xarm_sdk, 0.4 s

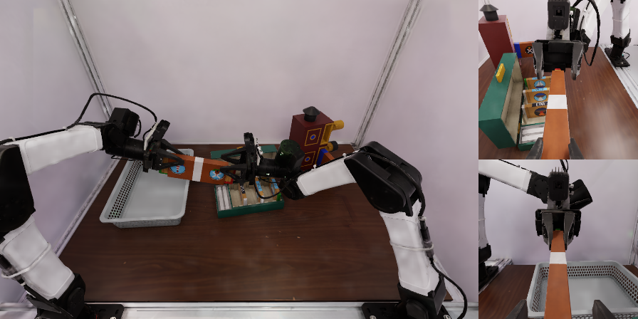R 335 51 226, -1 99 15, 100 1 1, 52. L 332 179 245, 1 -96 -28, -100 -1 1, 21. Camera -176 10 659, 77 0 -63, 0 -100 0
right.set_servo_cartesian([334.7, 50.8, 226.1, 5.1, -81.5, -94.7])
right.set_gripper_position(470)
left.set_servo_cartesian([332.2, 178.8, 244.8, 177.3, -73.5, -86.9])
left.set_gripper_position(189)

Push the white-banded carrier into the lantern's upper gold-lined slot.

right.set_servo_cartesian([334.5, 68.6, 222.8, -4.8, -81.8, -84.6])
right.set_gripper_position(465)
left.set_servo_cartesian([332.4, 178.8, 244.9, 177.6, -73.5, -87.1])
left.set_gripper_position(0)
